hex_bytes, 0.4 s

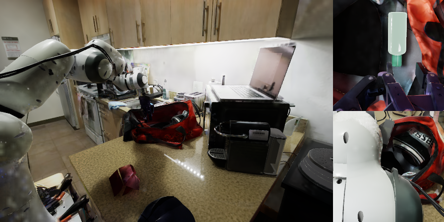R -131 420 1014, 13 99 -11, -57 -1 -82, 40. Camera 530, -1 33 94, 100 2 0

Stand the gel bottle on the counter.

7087F29F18198097D38DD
